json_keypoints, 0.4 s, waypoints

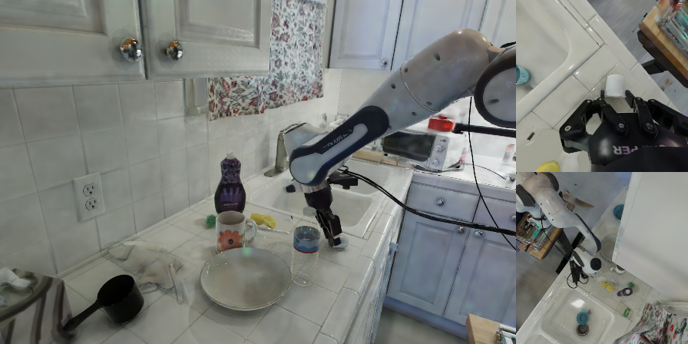R 510 -258 29, -36 -8 -93, -62 77 17, 50. Camera 384 535 509, 40 -85 -34, -90 -44 3
{"arm": {"points": [553.7, -248.5, 140.6, 531.7, -284.9, 23.1, 488.6, -231.3, 35.3]}}

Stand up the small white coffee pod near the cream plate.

{"arm": {"points": [538.0, -261.1, 168.9, 519.4, -271.2, 49.8, 500.2, -248.5, 54.7]}}
